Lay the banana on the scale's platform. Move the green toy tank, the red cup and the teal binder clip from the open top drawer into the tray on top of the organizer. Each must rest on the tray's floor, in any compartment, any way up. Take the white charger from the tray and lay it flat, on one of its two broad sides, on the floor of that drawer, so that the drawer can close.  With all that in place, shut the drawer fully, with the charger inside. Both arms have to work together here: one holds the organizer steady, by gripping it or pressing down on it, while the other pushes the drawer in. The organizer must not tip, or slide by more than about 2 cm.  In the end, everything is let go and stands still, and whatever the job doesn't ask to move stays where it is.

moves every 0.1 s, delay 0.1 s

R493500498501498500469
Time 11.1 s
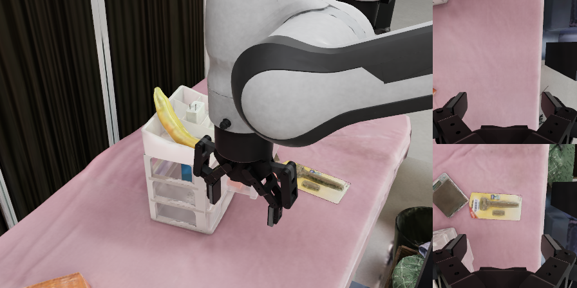C533 R573606485497600501586503449085e677525425 L511610377502600501586499450085e612524317

R486500496501495499469
R472500492503490498472
R460501488503485497482
R456502488504484496491
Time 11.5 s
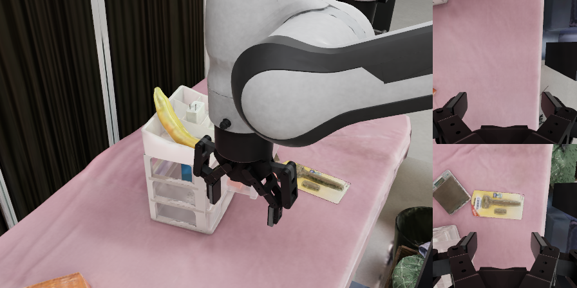C533 R569606483497600502588504453058e676525426 L511610377502600501586499450085e612524317

R452504489504483495500
R450504491504482494500
R448504491504482494500
R446504491504481494500
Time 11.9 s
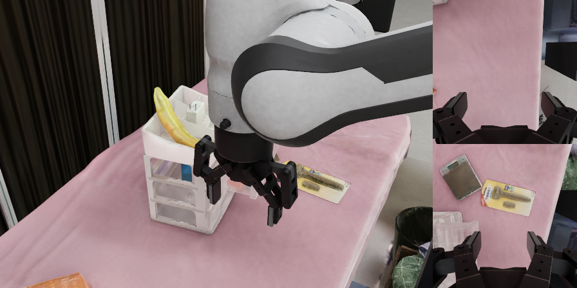C533 R557605479499600506595503468054e668521430 L511610377502600501586499450085e612524317

R445504491504481495500
R446504490504481495500
R445504490504481495500
R445503490504481495500
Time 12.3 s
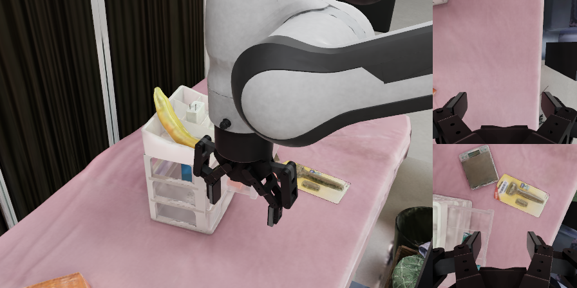C533 R544605475501599511599501485054e656518435 L511610377502600501586499450085e612524317

R445503490505481495500
R445504490505481495500
R444504489505481494500
R445504488504481494500
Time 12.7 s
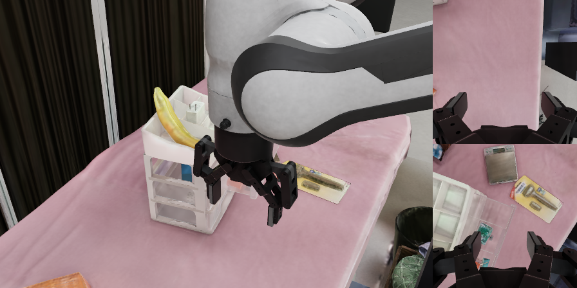C533 R530605471502599516600498503054e644517439 L511610377502600501586499450085e612524317

R445504488504481494500
R446503489504481494500
R447503489504482493500
R447502489504482493500
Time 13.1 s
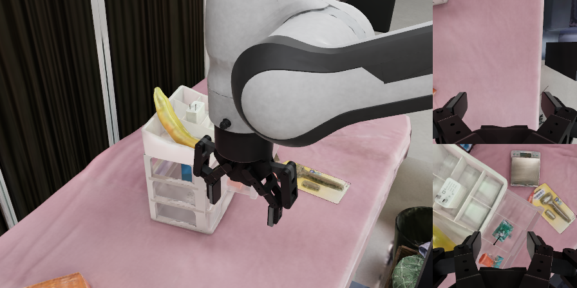C533 R515605467501598521598495521054e631518442 L511610377502600501586499450085e612524317

R447502488505482493500
R447503488505482493500
R461503492503487494500
R464503493503488495500
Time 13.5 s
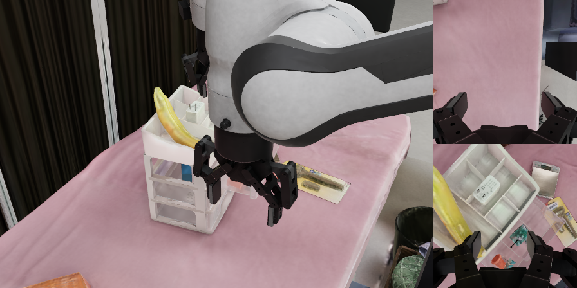C533 R501605463500597526592490537054e619521445 L511610377502600501586499450085e612524317

R468502495503489495500
R470501495503490495500
R472501494503491495500
R476501495502492496500
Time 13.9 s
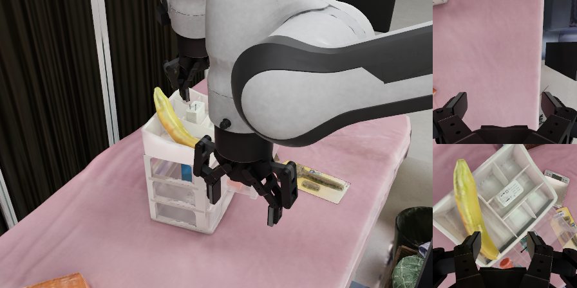C533 R493605461500596528588487546054e612524446 L511610377502600501586499450085e612524317

R479502496502493496500
R483502498502494497500
R485502499502495497500
R486501498502495497500
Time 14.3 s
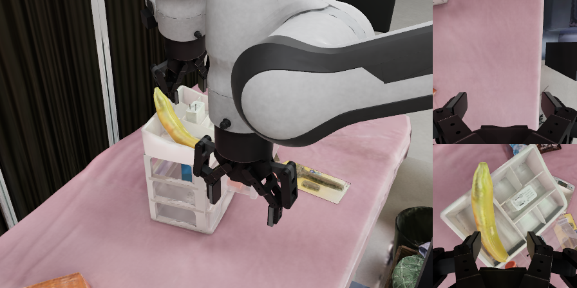C533 R488605459499596530585485551054e607526447 L511610377502600501586499450085e612524317

R486501498502495496500
R487501498502495497500
R490502498501496497500
R493502500501498497500
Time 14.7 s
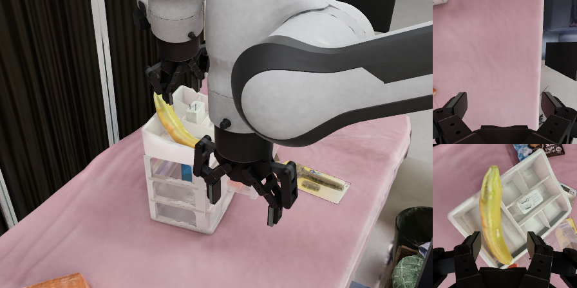C533 R485605458499595531583484554054e604527447 L511610377502600501586499450085e612524317

R495502501501498497500
R496501501501499498500
R497501500
R497501500
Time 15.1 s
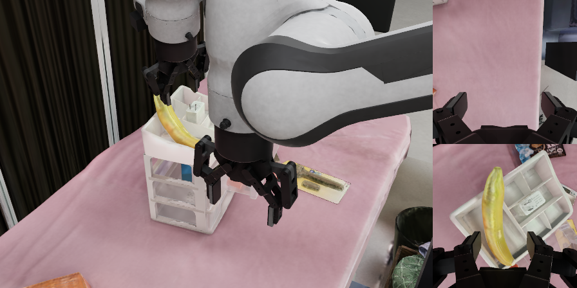C533 R484605458499595531582483555054e603528447 L511610377502600501586499450085e612524317

R498501500
hold
hold
hold
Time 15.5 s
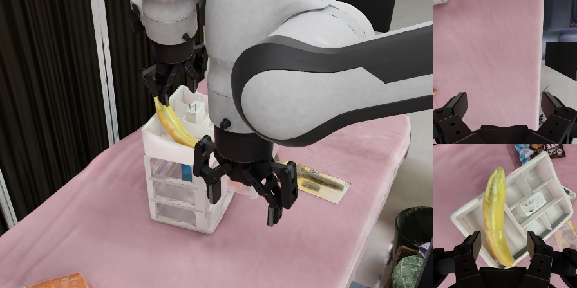C533 R483606458500595531582482555054e602529447 L511610377502600501586499450085e612524317

hold
hold
R496509502497498500500
R491518504493496500500
R486529507489494500500
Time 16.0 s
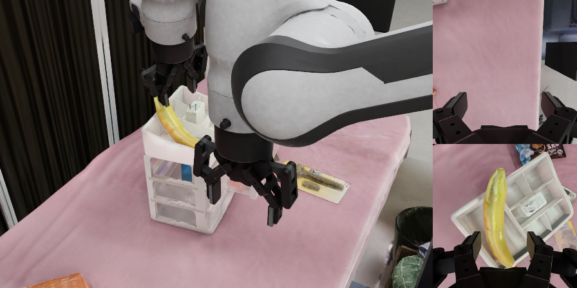C533 R483606458501595531581481556054e601529447 L511610377502600501586499450085e612524317

R482534509487494501500
R483531509488496501500
R487528507491498502500
R491523502493499502500
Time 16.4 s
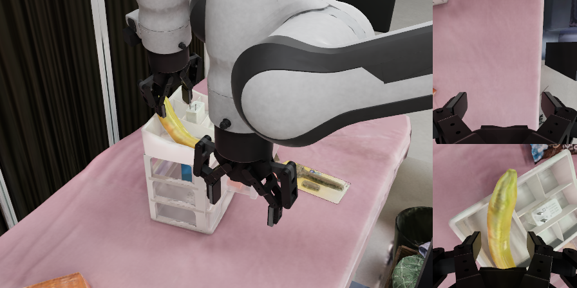C533 R480615462501597523577485562054e598532450 L511610377502600501586499450085e612524317

R495519499495499502500
R497516498496500502500
R499513498496500503500
R500513499497500503500
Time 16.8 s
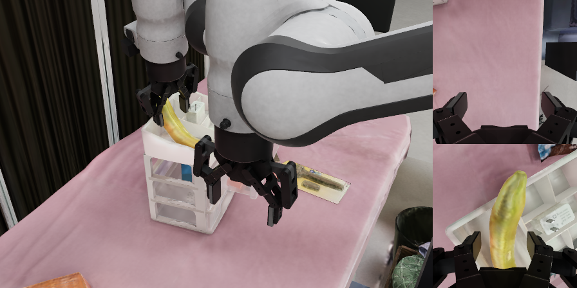C533 R479620462501598521577486563054e596533452 L511610377502600501586499450085e612524317

R501513500497500503500
R502513501497501502500
R502513502497501502500
R502511502498501502500
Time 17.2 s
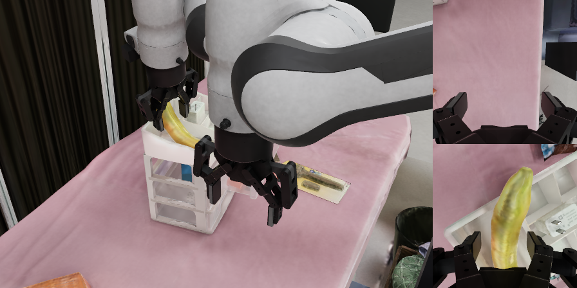C533 R479623462501598520576486563054e595534452 L511610377502600501586499450085e612524317

R501508501498501503500
R501506501498501503500
R501504501498501503500
R502503501498501503500
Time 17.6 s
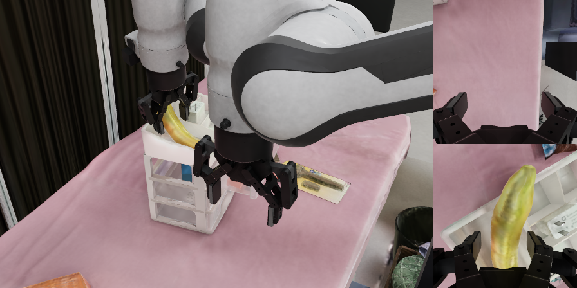C533 R479625462501598520576487563054e595534452 L511610377502600501586499450085e612524317

R502503501498501503500
R503503501
R504500500
R504498499
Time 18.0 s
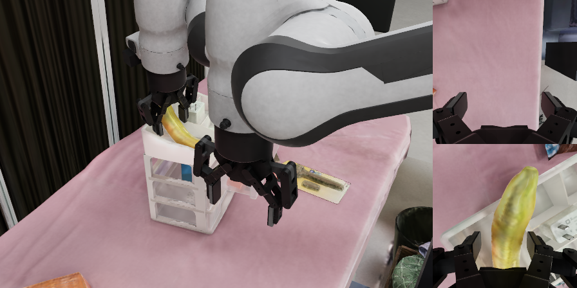C533 R478626463499598519577489563054e595534452 L511610377502600501586499450085e612524317

R504496499
R503497499
R502498499
hold
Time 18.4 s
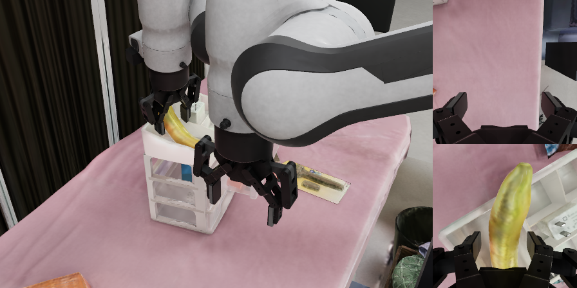C533 R479625463498598518577490563054e596533452 L511610377502600501586499450085e612524317

hold
R499501500
R498501500
R498501500
R498501500
R498501500
R498501500
R498501500
R498501500
R498501500
R498501500
R498501500
R498501500
R498501500500500500460
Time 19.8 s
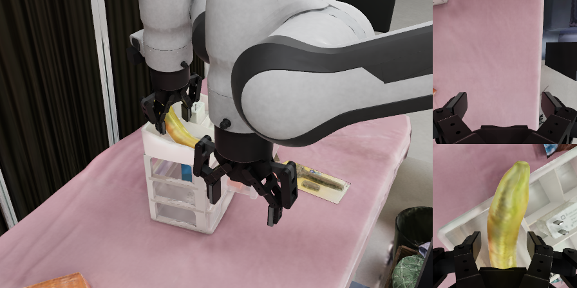C533 R479625463498598518577490563054e597533452 L511610377502600501586499450085e612524317

R498500500500500500460
R498500500500500500460
R498499500500500500460
R499500500500500500467
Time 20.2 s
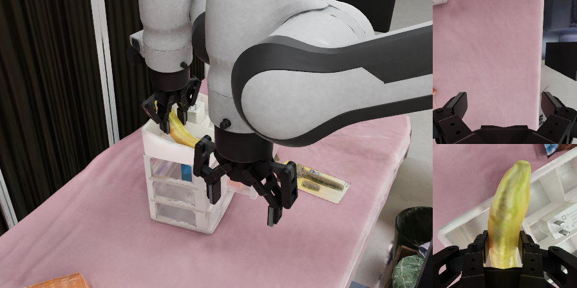C533 R479625463498598518577490563032e596533452 L511610377502600501586499450085e612524317

R499500500500500500469
R499500500500500500469
R499500500500500500469
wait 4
R499494500
R500488500
R502471501498498499490
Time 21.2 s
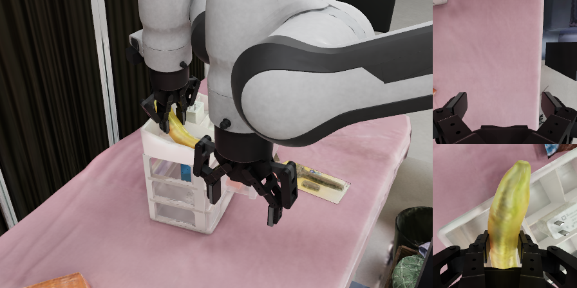C533 R479625463498598518577490563031e596533452 L511610377502600501586499450085e612524317

R505456502496496498490
R515447510493491496490
R526442519491488496490
R536456528490487496490
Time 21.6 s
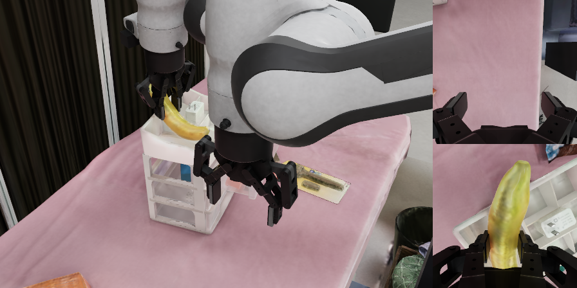C533 R477615464498599514575493566031e598532453 L511610377502600501586499450085e612524317

R544471534490487496490
R548485534490487495490
R541496521493490496490
R542500519493490496490
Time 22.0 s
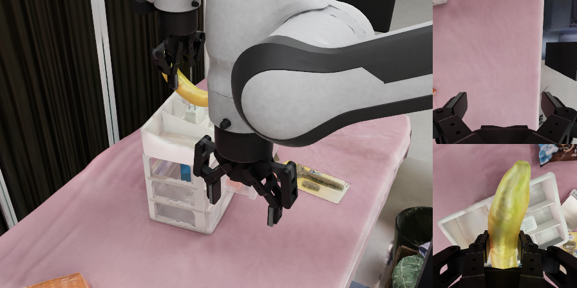C533 R484606475499600504568498574031e603529456 L511610377502600501586499450085e612524317

R544501519493489496490
R549500523492488496490
R544499520494491496490
R546498523494491497490
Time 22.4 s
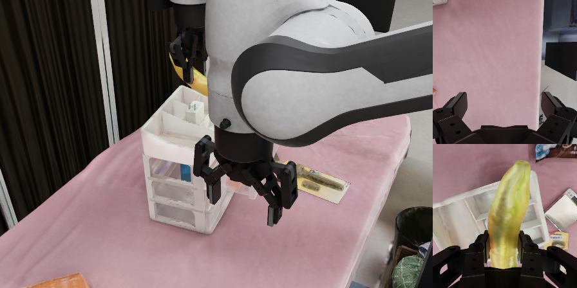C533 R491607483501600496561503579031e607527458 L511610377502600501586499450085e612524317

R547498523493490497490
R550498525492489496490
R544498520493491497490
R543505520493490497490
